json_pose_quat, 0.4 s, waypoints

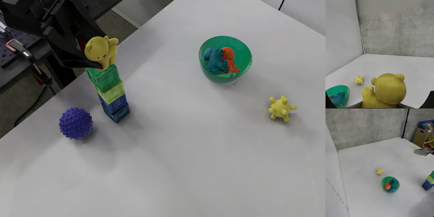R 428 -54 264, 94 34 3, 34 -94 -6, 53. Camera 752 -237 701, -31 34 -89, 75 66 0
{"arm": {"position": [0.428, -0.054, 0.264], "rotation": [0.144, -0.689, -0.098, -0.703], "gripper": 0.053}}

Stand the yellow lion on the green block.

{"arm": {"position": [0.420, -0.047, 0.245], "rotation": [0.168, -0.689, -0.104, -0.698], "gripper": 0.025}}
